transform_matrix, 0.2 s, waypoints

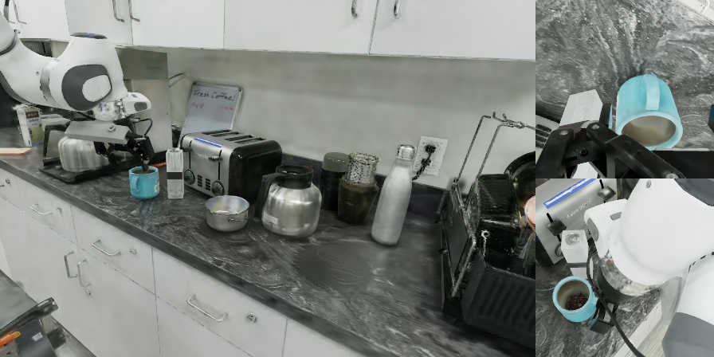R 469 292 115, 25 18 -95, -57 82 0, 88. Camera 128 -470 394, 74 58 -35, 64 -77 8
matrix: -0.779 -0.574 0.251 0.469 -0.545 0.819 0.182 0.292 -0.309 0.005 -0.951 0.115; gripper: 0.088

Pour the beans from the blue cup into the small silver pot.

matrix: -0.781 -0.572 0.251 0.471 -0.544 0.820 0.180 0.293 -0.308 0.004 -0.951 0.105; gripper: 0.080
